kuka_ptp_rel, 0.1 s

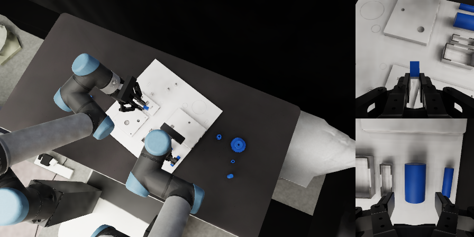R joints -183 -92 138 -136 -90 12, 363 -131 70, 0 0 -100, -26 -97 0, 52. L joints -205 -71 121 -156 -122 61, 500 22 104, 0 -58 -82, -100 1 0, 12. Camera 269 -231 1130, 22 9 -97, 39 -92 0

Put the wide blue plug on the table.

L: GRIP(0.0)
